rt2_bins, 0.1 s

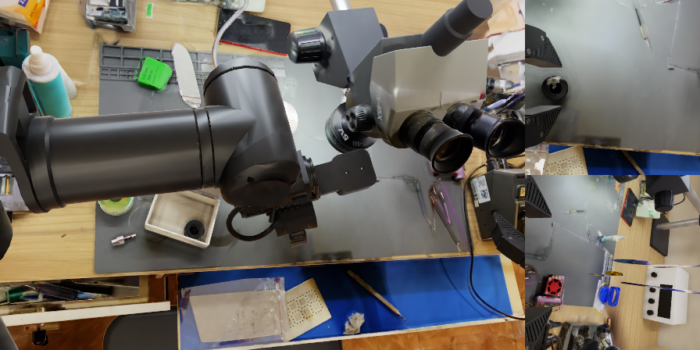R 262 -341 177, 78 22 -59, 26 -97 -1, 100. L 281 -34 35, 6 -34 -94, -99 -17 0, 47. Camera 155 207 719, 26 -27 -93, -7 -96 26

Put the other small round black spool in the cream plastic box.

0 128 128 128 128 128 128 18 128 129 126 128 128 128 148
